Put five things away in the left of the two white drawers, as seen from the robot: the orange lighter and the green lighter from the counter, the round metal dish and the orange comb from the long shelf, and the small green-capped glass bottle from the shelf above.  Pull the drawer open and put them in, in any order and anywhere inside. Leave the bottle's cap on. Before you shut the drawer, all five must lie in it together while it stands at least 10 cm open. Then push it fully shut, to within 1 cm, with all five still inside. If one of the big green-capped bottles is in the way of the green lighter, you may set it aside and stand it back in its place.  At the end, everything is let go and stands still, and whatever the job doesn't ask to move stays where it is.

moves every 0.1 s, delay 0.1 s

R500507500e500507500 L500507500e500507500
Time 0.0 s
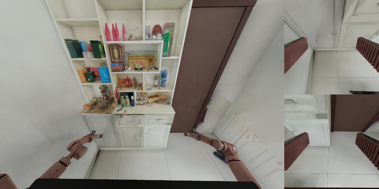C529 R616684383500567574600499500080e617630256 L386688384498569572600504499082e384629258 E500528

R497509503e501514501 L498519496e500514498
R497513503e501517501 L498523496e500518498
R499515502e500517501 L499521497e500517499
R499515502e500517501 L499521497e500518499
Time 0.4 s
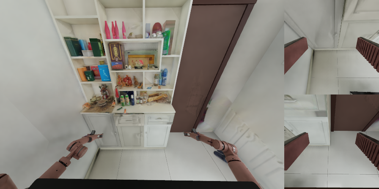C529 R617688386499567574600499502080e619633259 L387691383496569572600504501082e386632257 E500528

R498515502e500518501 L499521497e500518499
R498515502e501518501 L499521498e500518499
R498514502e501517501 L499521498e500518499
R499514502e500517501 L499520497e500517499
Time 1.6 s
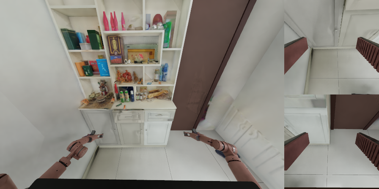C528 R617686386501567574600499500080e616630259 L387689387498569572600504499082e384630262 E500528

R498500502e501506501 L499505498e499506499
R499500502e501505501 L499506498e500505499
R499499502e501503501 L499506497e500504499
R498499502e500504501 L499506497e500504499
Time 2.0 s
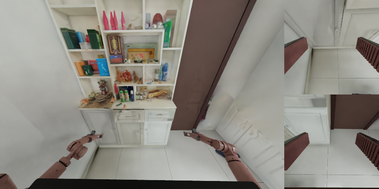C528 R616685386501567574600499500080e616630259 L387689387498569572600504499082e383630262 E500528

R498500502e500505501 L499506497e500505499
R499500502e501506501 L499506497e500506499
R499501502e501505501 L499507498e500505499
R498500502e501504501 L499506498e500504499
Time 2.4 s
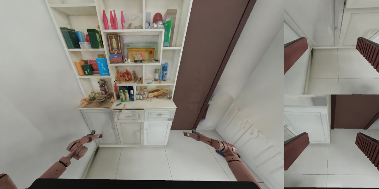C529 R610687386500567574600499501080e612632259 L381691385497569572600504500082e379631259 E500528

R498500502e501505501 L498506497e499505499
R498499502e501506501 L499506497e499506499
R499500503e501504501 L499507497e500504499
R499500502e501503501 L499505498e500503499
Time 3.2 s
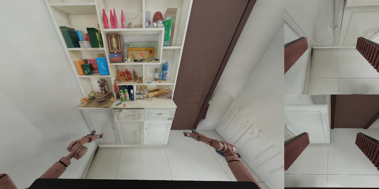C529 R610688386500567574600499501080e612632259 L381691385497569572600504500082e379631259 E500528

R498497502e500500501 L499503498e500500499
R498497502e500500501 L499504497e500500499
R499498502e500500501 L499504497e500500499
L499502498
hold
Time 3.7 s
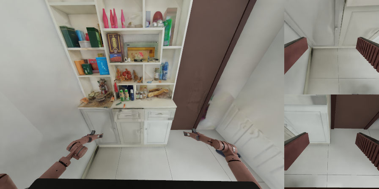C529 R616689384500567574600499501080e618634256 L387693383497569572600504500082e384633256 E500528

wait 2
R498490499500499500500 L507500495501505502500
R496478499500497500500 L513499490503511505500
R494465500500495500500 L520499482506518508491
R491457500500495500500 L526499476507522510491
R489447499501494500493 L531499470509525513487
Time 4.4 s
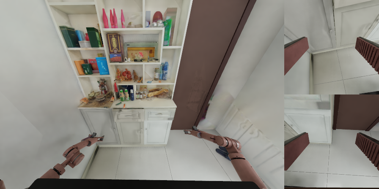C529 R614677383496568574600500506080e622633258 L394692377506564576597514480077e380632249 E500528

R488438500501492500493 L535499467512528515492
R488437500501492500490 L535500465514528516488
R488436501502492500494 L535498467515526516492
R488436500502492500493 L535500467516524516488
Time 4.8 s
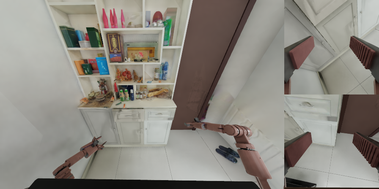C529 R608652383487567573598501517072e629630268 L410689365527550582575543449062e375628235 E500528

R488434500502493500500 L536499467519524517492
R489436500502493499493 L536497468520522516488
R488435501502492500495 L536497469521521515493
R487435501502492500493 L535496469523519515489
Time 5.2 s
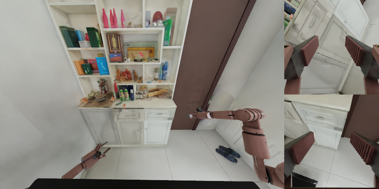C529 R602624382478566572596501529065e636620287 L426687350546534582539575447048e384627225 E500528

R488434500502492500500 L535496470525518515492
R487434500502492501494 L533496473523515513489
R487434500503493501500 L528498476521512512494
R489441501503494500494 L521498482516509509494
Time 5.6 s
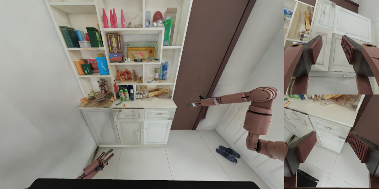C529 R596596382468564570592501540058e639603307 L440686336561517577508596473035e392627225 E500528

R490449500502494500500 L516499488512506506500
R492461500502495501500 L508500493506502503500
R495470500501497501500
R497485500
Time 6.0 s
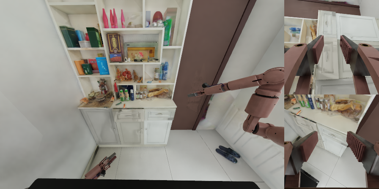C529 R592576382462562569588501547054e639587317 L446686332566510575499599487031e394628227 E500528

R499495500
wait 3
B505500499
B510501499
B515501500
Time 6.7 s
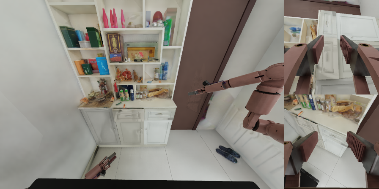C529 R592574382462562569588501548054e639584319 L446686332566510575499599487031e395628227 E500528

B518501500
B519501500
B519501501
B519501501
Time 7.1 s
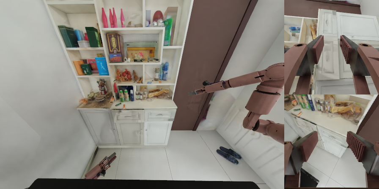C529 R590574383462562569588501548054e637584320 L444686333565510575499599487031e393629227 E500528

B519502500
B519502500
B519502500
B519502500
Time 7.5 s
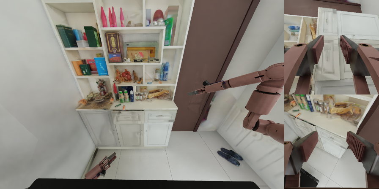C529 R590570381462562569588501548054e637580318 L445682331565510575499599487031e393625226 E500528

B519501501
B519501501
B519501500
B520502500
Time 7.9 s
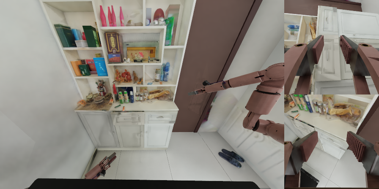C529 R590569380461562569587501549054e637579317 L444681329565510575499599487031e394624223 E500528

B520502500
B520502501
B519502501
B519501500
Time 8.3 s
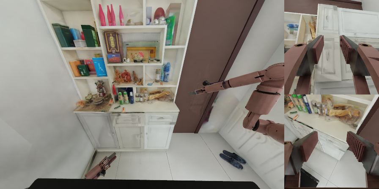C529 R592570385462562569588501548054e638580321 L446682335566510575499599487031e394624230 E500528

B519501500
B519501501
B519502501
B519502501
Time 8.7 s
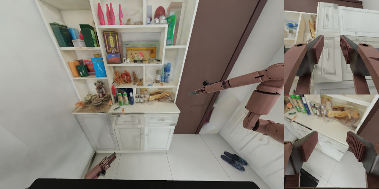C529 R592571384462562569588501548054e638581320 L446683333565510575499599487031e395625228 E500528

B519502501
B519502500
B519501500
B519501500
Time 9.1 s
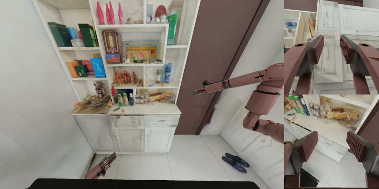C529 R592569381461562569588501548054e639579318 L446681331565510575499599487031e395623225 E500528

B519501501
B519502501
B519502501
B519502500
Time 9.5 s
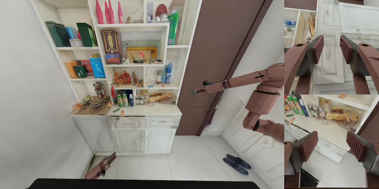C528 R591569382462562569588501547054e637579318 L445681334566510574499599487031e392623229 E500528

B519502500
B519501501
B519501501
B519501500
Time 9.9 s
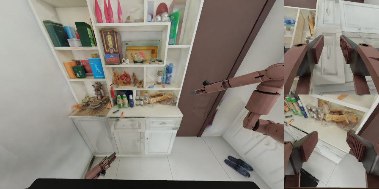C529 R592572381462562569588501548054e639582318 L446684332566510575499599487031e394626227 E500528

B519502500
B519502501
B520502501
B520502501
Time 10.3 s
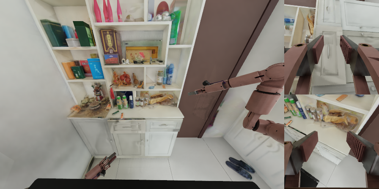C529 R591572387462562569588501548054e638582323 L445684337566510575499599487031e394626232 E500528

B520501500
B519501500
B519501501
B519502501
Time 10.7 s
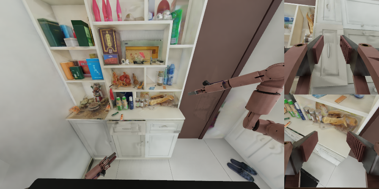C529 R589575383461562569587501549054e636585320 L444687331565510575499599487031e393629226 E500528

B519502500
B519502500
B519502501
B519501501
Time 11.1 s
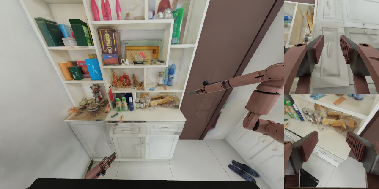C528 R591570383462562569588501548054e637580320 L445682333566510575499599487031e393624229 E500528

B519501501
B519501500
B519502500
B519502501
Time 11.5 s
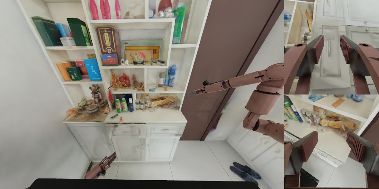C528 R591569382462562569588501548054e637579318 L445681333566510574499599487031e392624228 E500528

B519502501
B519502500
B519501500
B519501501
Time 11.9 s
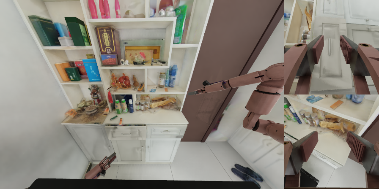C528 R587566381461562568587501549054e634576318 L441678330565510576499599487031e391620224 E500528

B519501501
B519502501
B519502500
B519502500
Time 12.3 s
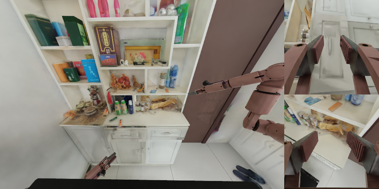C529 R591569384462562569588501548054e638579321 L445681334565510575499599487031e394624229 E500528

B520502501
B520501501
B520501500
B519501500
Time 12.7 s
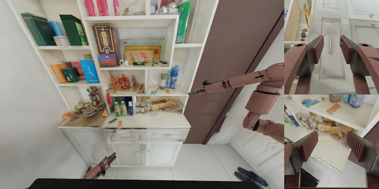C529 R589570382462562569588501548054e636581318 L443682332566510575499599487031e392625227 E500528

B519502501
B519502501
B519502500
B519502501
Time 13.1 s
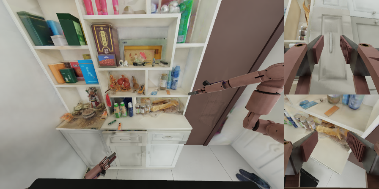C528 R590570383462562569588501548054e637580319 L444682333566510575499599487031e392624228 E500528

B519501501
B519501501
B519501501
B519502500
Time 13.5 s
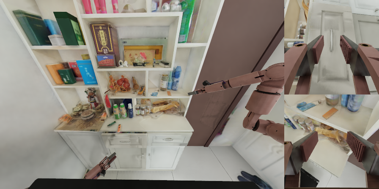C529 R588568384462562569588501548054e634578321 L442680335566510575499599487031e390622230 E500528

B519502500
B519502501
B519502501
B519501500
